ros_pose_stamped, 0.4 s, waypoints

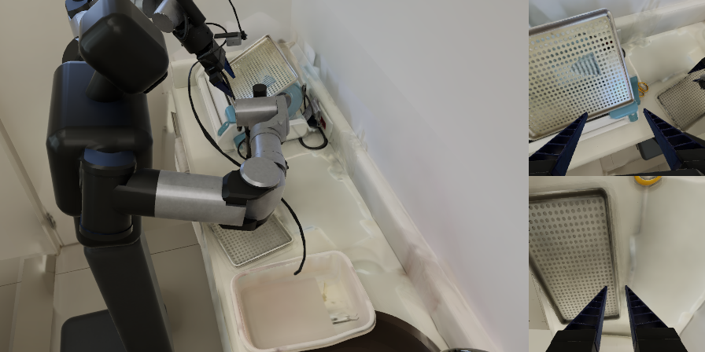R 362 -17 57, 2 4 -100, 98 17 3, 34. L 342 320 207, 54 -15 -83, -25 -97 1, 103. Camera 122 -888 997, 18 70 -69, 97 -26 0
right_pose: {position: {x: 0.3617, y: -0.0173, z: 0.0568}, orientation: {x: -0.643, y: -0.766, z: -0.022, w: 0.004}}
right_gripper: {position: 0.0341}
left_pose: {position: {x: 0.3417, y: 0.3199, z: 0.2075}, orientation: {x: 0.948, y: -0.120, z: 0.291, w: 0.042}}
left_gripper: {position: 0.1034}

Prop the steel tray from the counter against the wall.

right_pose: {position: {x: 0.3608, y: -0.0109, z: 0.0431}, orientation: {x: -0.617, y: -0.787, z: 0.002, w: -0.001}}
right_gripper: {position: 0.0329}
